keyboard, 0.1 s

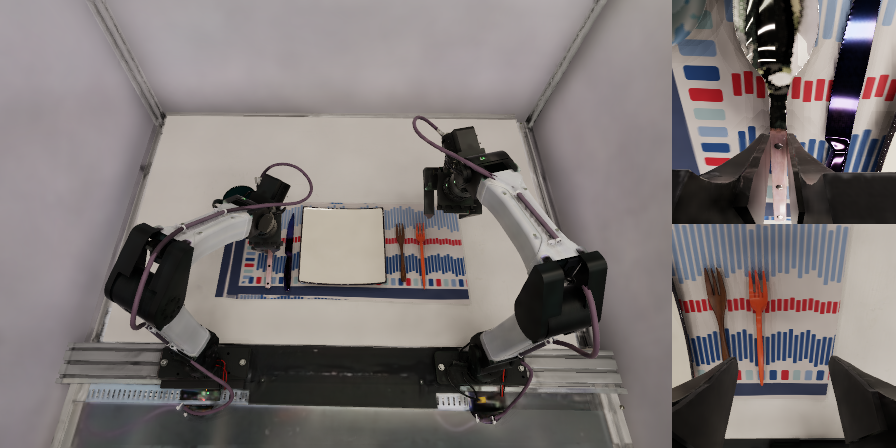R 247 795 482, 1 92 40, 100 -1 -1, 69. L -170 917 453, -2 95 32, 100 1 1, 11. Camera 942, 0 87 49, 100 0 0

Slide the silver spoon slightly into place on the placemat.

L> x11
